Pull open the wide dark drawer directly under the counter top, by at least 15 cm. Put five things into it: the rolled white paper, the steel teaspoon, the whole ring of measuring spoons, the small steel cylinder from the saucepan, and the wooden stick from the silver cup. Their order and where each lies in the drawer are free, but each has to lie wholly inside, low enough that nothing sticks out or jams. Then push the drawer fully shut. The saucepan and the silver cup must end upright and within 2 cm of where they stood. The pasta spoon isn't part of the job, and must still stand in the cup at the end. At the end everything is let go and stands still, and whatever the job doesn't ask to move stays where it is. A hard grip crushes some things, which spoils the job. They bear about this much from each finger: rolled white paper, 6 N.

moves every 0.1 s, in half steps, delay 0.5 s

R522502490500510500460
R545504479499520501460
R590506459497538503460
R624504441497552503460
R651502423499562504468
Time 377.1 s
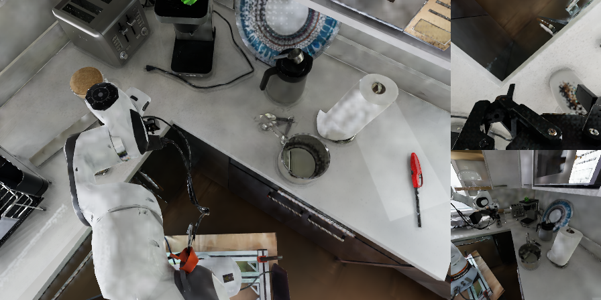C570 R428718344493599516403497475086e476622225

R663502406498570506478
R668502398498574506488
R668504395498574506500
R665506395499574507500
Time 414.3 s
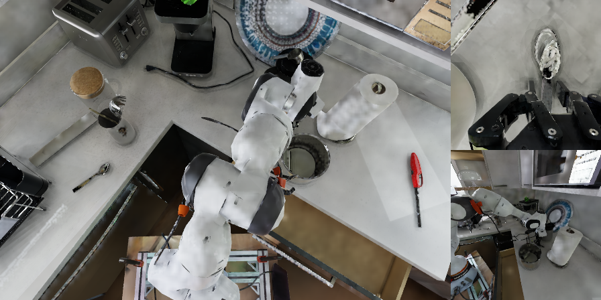C570 R562755375501600500492500600036e504643280

R497500497
R496500496
R497500497
R497500497
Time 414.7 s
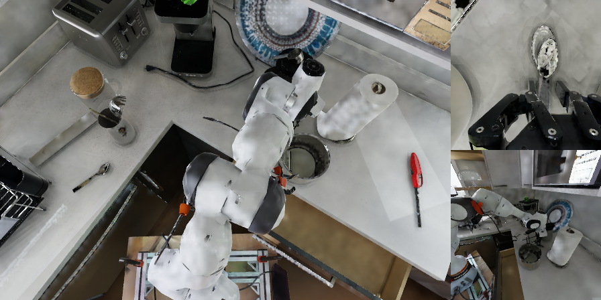C570 R563755376500600501492499600036e505644281

R497500497
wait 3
R499498499499500499464
R499498499499500499464
R500498500500500500467
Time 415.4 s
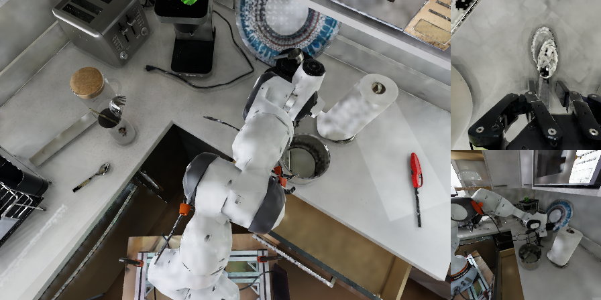C570 R562755376500600500492500600036e505644281

R501500499500502500478
R501500499501502499484
R501500499501502499484
R501500499501502499484
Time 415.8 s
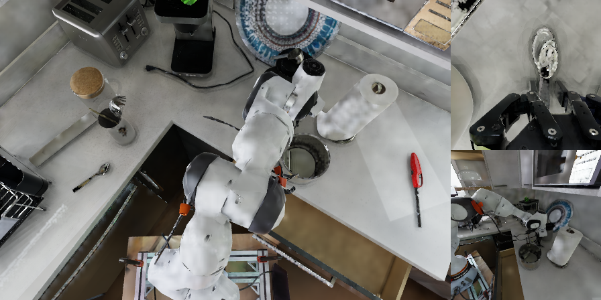C570 R562755376499600500492500600019e505644281

hold
R501482499
R501464499
R501452499
R501442499
R500450497
R500462494
R500474494
R501482493
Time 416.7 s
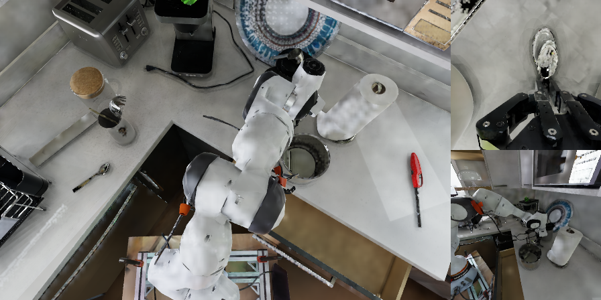C570 R562753376500600500492499600016e504643280

R501484493
R501484493
R501484496
R501486496
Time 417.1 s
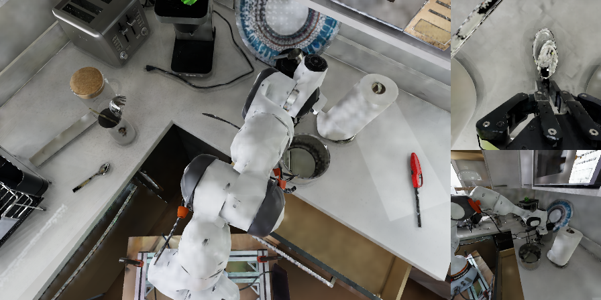C570 R562749376500600501492499600016e504642279

R501490499
R501496499
hold
R501504499
R500504500
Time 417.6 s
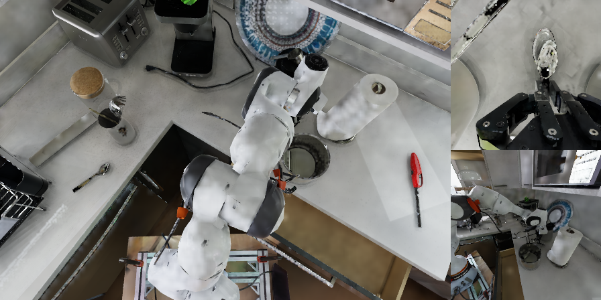C570 R562748376499600501492499600016e504642279

R501504499
R501504499
R501504499
R501504499
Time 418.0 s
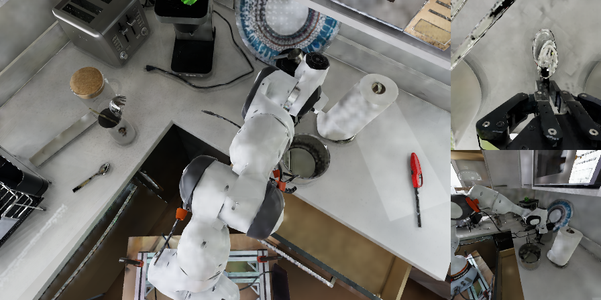C570 R562747375500600500493500600016e503641278

R501504499
R501504499
R501480501501504499490
R503454503505508497490
R503410505514514493490
R502370507519520490490
R497358500521522489490
R490362491522522490490
R475394470517518493490
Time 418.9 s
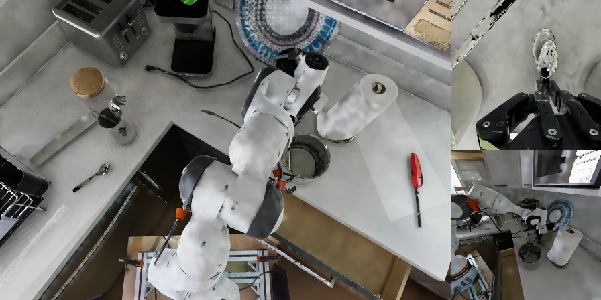C570 R562746375500600501494500600016e503640277

R466422457511514496490
R451454435504508498490
R437474420500502500490
R415492390497498503490
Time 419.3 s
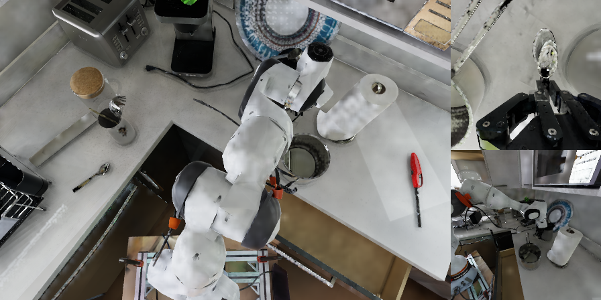C570 R564728378506599509504490599016e499636271

R400500366496496504490
R393504344493494505490
R389506330493494505490
R392508320493494505490
